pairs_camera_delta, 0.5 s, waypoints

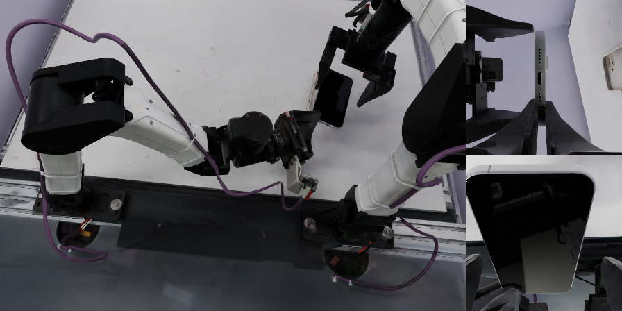R 231 -140 642, -16 41 90, 92 39 -1, 94. L 172 -77 626, 94 -22 27, -17 40 90, 8. Camera 699, 0 -41 -91

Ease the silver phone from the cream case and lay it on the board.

R: position x=-6 y=+5 z=+16 rotation rx=+0.1 ry=-0.5 rz=+0.1 grip=+1 | L: grip=-8
